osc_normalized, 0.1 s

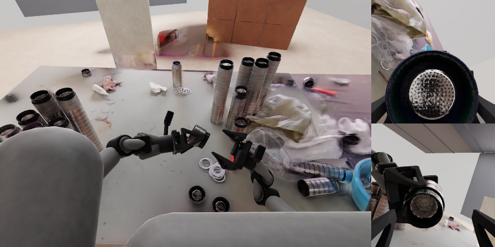R 443 -55 285, 30 84 45, 82 -47 32, 85. L 457 18 284, 20 -98 -5, -44 -14 89, 68. Base. Camera 64 62 771, 69 0 -72, 0 -100 0

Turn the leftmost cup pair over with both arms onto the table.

[0.003, -0.004, 0.003, 0.000, 0.000, 0.000, -0.91, 0.018, -0.008, 0.012, -0.020, 0.011, 0.006, -0.12, 0.000, 0.000, 0.000]
